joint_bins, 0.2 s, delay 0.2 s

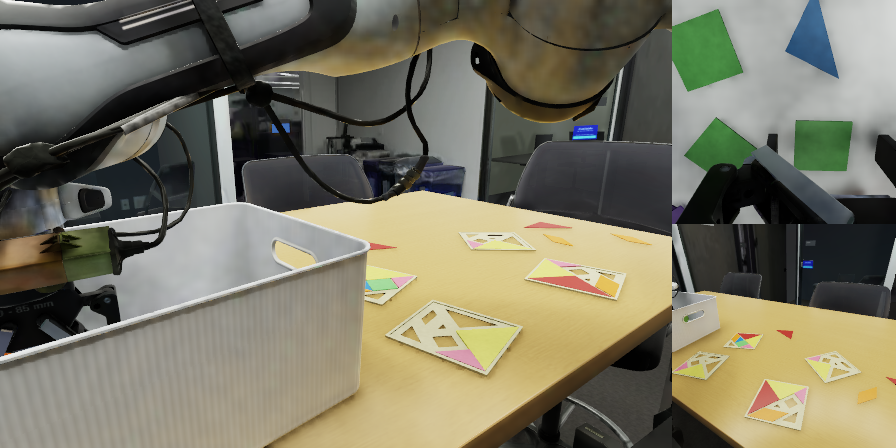R joints 31 64 43 -60 -42 109 68, 442 632 18, 0 0 -100, -5 100 0, 75. Camera 26 535 273, 86 -45 -26, -47 -88 -2

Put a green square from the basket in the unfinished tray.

128 128 128 127 127 128 128 216
